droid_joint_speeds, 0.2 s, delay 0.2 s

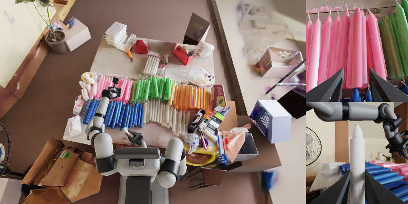R joints 22 25 -44 -91 -2 -54 -14, 270 112 132, 48 77 41, 85 -53 1, 22. L joints -25 22 -14 -85 31 57 0, 620 212 137, 61 -14 -78, -22 -98 0, 39. Camera -158 -49 1376, 48 -2 -88, 0 -100 2

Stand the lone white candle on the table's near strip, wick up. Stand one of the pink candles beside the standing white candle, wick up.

[-0.01, -0.07, 0.03, 0.15, 0.02, -0.08, -0.06, 0.87, 0.03, -0.03, 0.05, -0.03, -0.05, 0.02, -0.03, 0.56]
